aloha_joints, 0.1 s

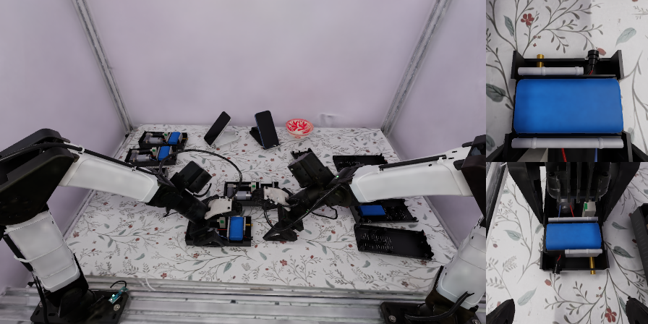R joints 49 98 53 -8 -29 -31, 205 -39 75, -1 71 -70, 100 1 0, 93. L joints -45 99 48 -10 24 37, 209 88 25, 1 -59 -80, -100 -1 -1, 93. Camera -186 2 643, 74 4 -67, 4 -100 -1
[-0.789, 1.736, 0.830, -0.176, 0.427, 0.654, 0.99, 0.856, 1.711, 0.929, -0.141, -0.510, -0.549, 0.99]

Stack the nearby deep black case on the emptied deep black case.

[-0.745, 1.687, 0.767, -0.126, 0.487, 0.679, 1.00, 0.874, 1.739, 0.959, -0.127, -0.490, -0.524, 1.00]
